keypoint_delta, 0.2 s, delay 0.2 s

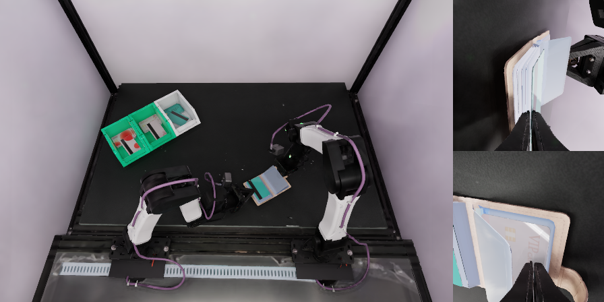R 188 937 445, -31 93 -19, 78 36 51, 0. L 71 931 374, 83 33 46, 28 -94 16, 1. Camera 956, -2 86 51, 100 2 0

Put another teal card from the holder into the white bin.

R500509502507502496507501496 L502495500499499500502491502
